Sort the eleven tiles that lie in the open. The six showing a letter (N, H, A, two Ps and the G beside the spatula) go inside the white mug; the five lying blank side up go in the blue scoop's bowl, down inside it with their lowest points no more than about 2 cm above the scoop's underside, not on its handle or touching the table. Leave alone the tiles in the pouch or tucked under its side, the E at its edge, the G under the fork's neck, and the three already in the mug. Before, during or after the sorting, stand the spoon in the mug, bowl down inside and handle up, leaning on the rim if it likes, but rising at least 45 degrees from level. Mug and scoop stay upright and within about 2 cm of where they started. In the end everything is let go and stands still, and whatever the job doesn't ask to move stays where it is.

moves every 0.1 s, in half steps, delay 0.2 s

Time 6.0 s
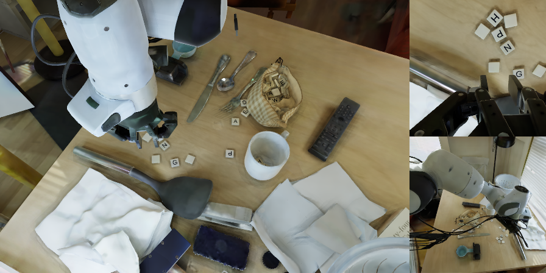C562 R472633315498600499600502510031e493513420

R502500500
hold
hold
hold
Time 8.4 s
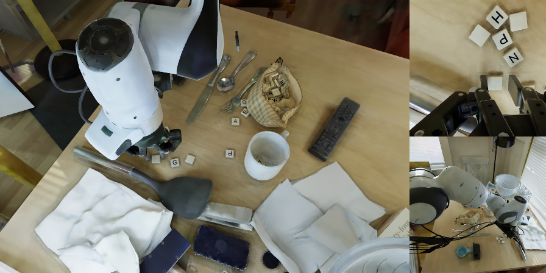C562 R473649315501600502599499511031e491524415

R499514489
R497512489
R497512489
R497510489
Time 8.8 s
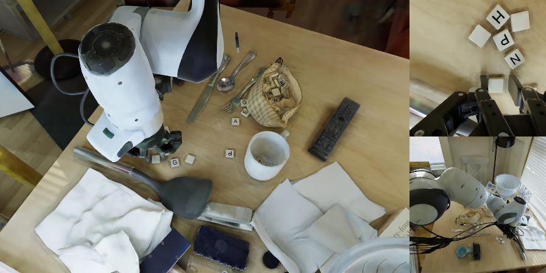C562 R473651315501600502599499511031e491525414

R499510489
R498510491
R498510491
R500508494
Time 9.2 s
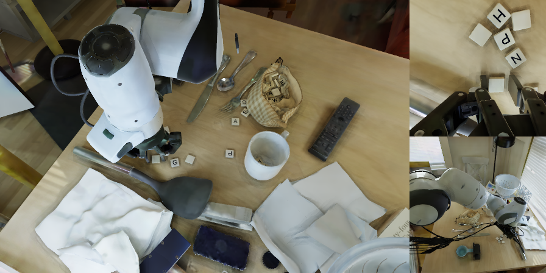C562 R473651315501600502599499511031e491525414

R500508494
R499508498
R500508500
R500500500
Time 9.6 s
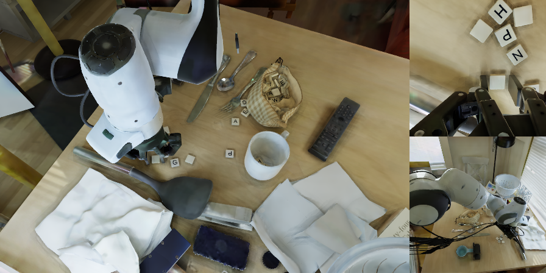C562 R473651314500600500599500511031e491525414

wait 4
R500498502
R500498502500500500469
R500498502500500500469
R501498502502500500472
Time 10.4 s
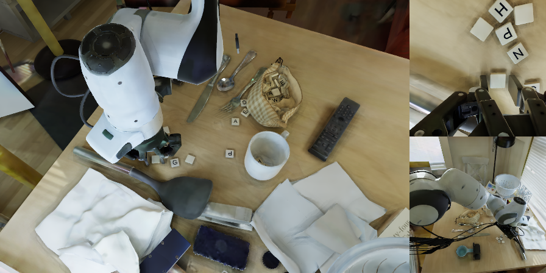C562 R473651313500600500599500511030e491525414

R503500503502500500482
R505500503502500500484
R505500503502500500484
R505500503502500500484
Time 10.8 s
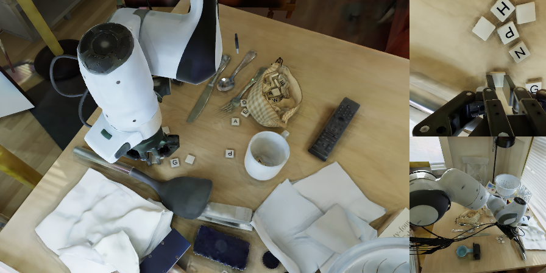C562 R472651313500600499599500511017e491525414

R505500503
R505500503
R505500503
R505500503
R505476503
R505454503
R507416514502496500490
R507378522502492500490
R512380557504490501490
R518394591506486500490
R521418619508484500490
R517444603508488502490
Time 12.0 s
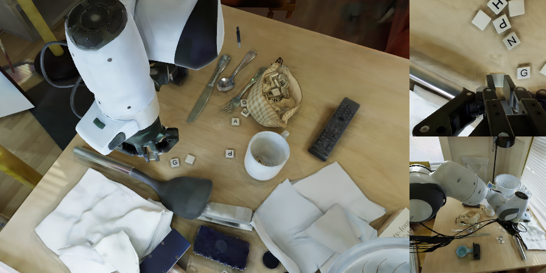C562 R473640312501600497599500512017e491518417

R516460607503488503490
R515470609501486504490
R519474620501484504490
R513474600503486505490
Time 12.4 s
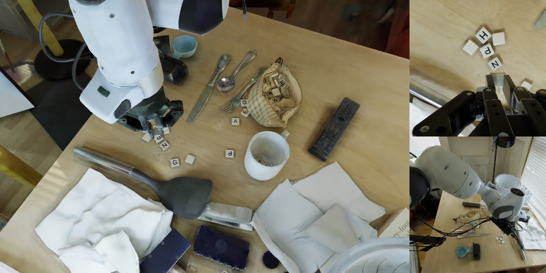C562 R476635323502600499599498516017e492507423

R515468603501486504490
R514466605501484504490
R514468615501484504490
R510468598500486506490
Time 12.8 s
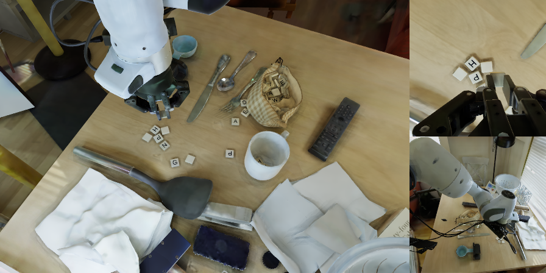C562 R478635335503600500598498519017e493500429

R512468600499486506490
R513468602499484506490
R517468612499484504490
R511468594499486504490
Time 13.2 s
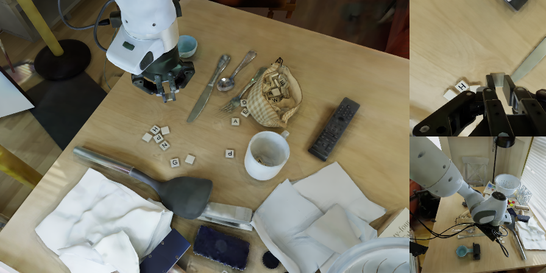C562 R481634347502600500597498523017e494493435

R513468596499486504490
R512468598499484504490
R515470609499484504490
R512470590499486504490
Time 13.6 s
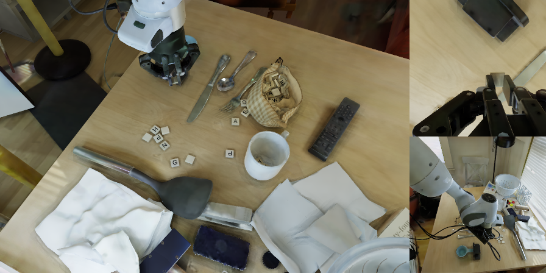C562 R483634359502600501596498527017e494488442

R514468592499486504490
R513468596499484504490
R514470605497484503490
R511470587497486503490
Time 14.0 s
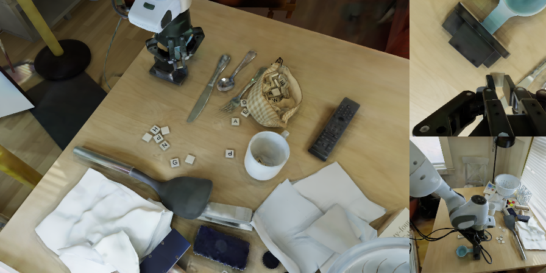C562 R485633371502600501595498531017e495483448

R512476590497486503490
R514480592497484503490
R514484590497484503490
R514498582497486503490
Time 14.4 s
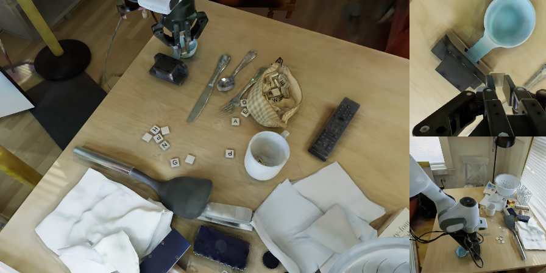C562 R488633382502600501594498535017e496479455

R510506567497488503490
R507512551497490503490
R504504534498492501490
R502506523498492501490
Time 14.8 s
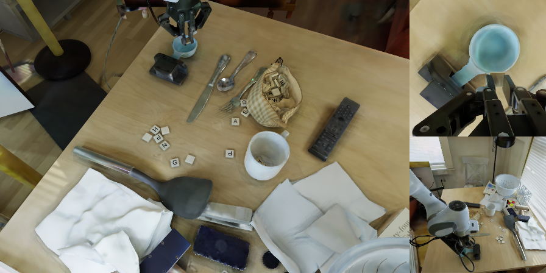C562 R489635393501600501592498538017e496478459

R502508515498492501490
R501512511498494501490
R501514511500494502490
R500510508
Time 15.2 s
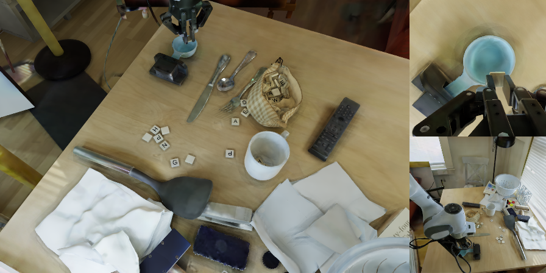C562 R490637396501600501592499539017e496478458

R500510506
R499510504
R500510502
R500508502
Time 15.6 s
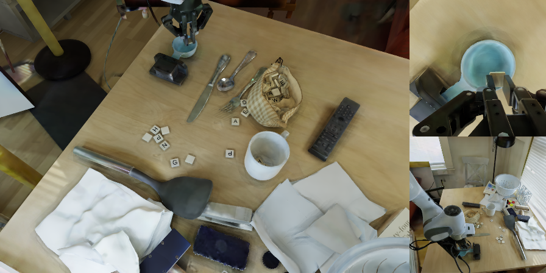C562 R490640397501600501592499540017e496479456

hold
hold
R499494498
R499492498
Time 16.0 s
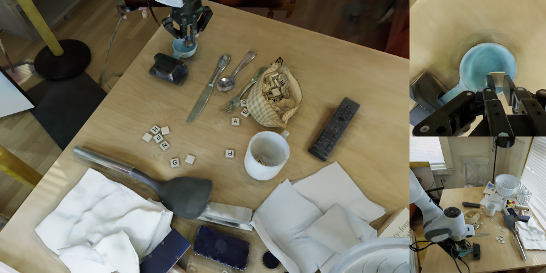C562 R490642398501600501592499540017e496480454

R499492498
R499492498
R498492500
R498492500
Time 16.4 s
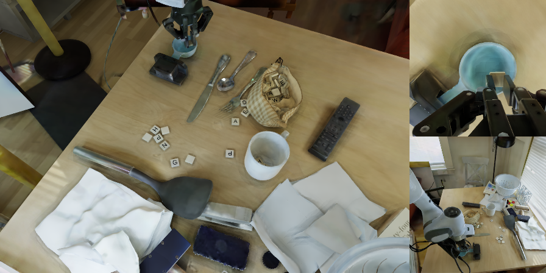C562 R490642398500600501591499541017e496480454

R496494501
R497496503
R497498503
R499500506
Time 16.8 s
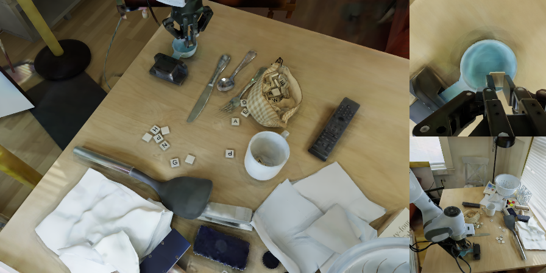C562 R490642397500600500591500542017e496480454

R500500506
R502500507
R502500507
R501500504
hold
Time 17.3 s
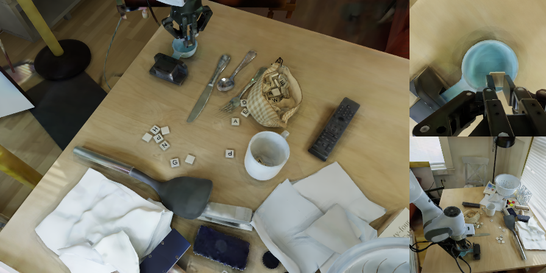C562 R490641397500600500591500542017e496480454

hold
hold
R500500500500500500514
R500500500500500500508
R500500500500500500508
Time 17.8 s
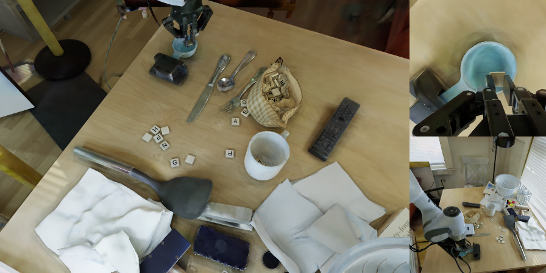C562 R490641398500600500591500542017e496480454

hold
hold
hold
hold
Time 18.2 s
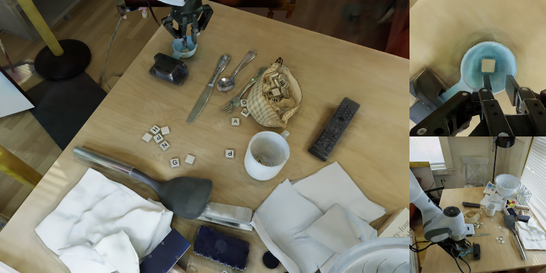C562 R490641398500600500591500542024e496480455

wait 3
R500478500
R500454498500496500500
R495428472500492500512
R491410448498488500512
R487430420498486500508
